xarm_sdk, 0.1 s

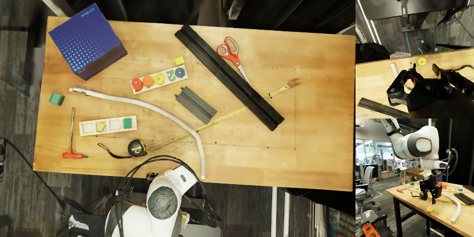R 399 -37 62, 0 0 -100, 10 100 0, 54. Camera 547 -51 1023, 6 1 -100, 12 -99 0
arm.set_servo_cartesian([399.3, -36.8, 62.1, 180.0, 0.2, 174.4])
arm.set_gripper_position(549)

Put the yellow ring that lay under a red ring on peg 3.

arm.set_servo_cartesian([403.1, -36.6, 34.8, 180.0, 0.2, 174.6])
arm.set_gripper_position(554)
